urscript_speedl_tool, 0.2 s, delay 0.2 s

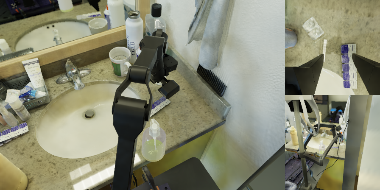R 59 653 580, 15 97 19, 59 6 -81, 58. Camera 725, -1 77 64, 100 1 0

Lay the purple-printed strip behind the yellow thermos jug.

speedl(in_tool([0.000, 0.007, 0.000, -0.03, -0.04, -0.02]), a=5)
rq_move(71)
